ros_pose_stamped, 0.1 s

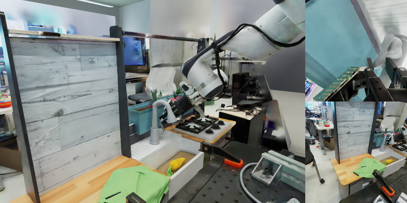R 697 -343 101, 63 41 -66, -77 40 -50, 24. Camera 147 306 409, 67 -70 -24, -72 -69 0
pose: {position: {x: 0.6968, y: -0.3435, z: 0.1009}, orientation: {x: -0.549, y: 0.726, z: -0.031, w: 0.413}}
gripper: {position: 0.0236}

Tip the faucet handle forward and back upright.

pose: {position: {x: 0.6809, y: -0.3414, z: 0.0979}, orientation: {x: -0.549, y: 0.724, z: -0.031, w: 0.416}}
gripper: {position: 0.0237}
